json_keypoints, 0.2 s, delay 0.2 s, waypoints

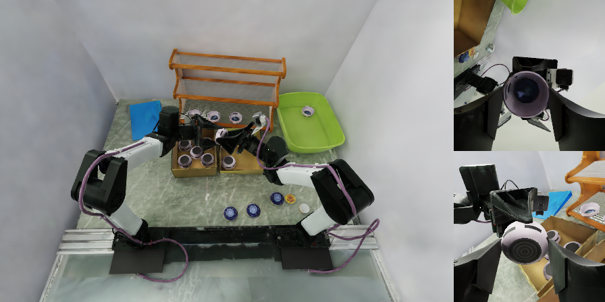R 324 -7 231, 56 81 18, 77 -44 -46, 64. L 335 17 220, 25 -94 -25, 49 -10 87, 64. Camera -129 6 854, 53 -3 -85, -2 -100 2
{"right": {"points": [257.1, -104.1, 209.9, 292.1, 11.3, 250.4, 356.9, -25.3, 211.4]}, "left": {"points": [304.7, 129.7, 250.0, 355.5, 13.3, 256.6, 314.1, 21.5, 183.9]}}

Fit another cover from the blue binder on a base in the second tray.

{"right": {"points": [257.3, -104.4, 210.4, 297.4, 8.1, 247.3, 351.5, -22.2, 214.6]}, "left": {"points": [304.9, 129.5, 251.0, 361.1, 11.8, 267.6, 308.5, 22.5, 174.7]}}
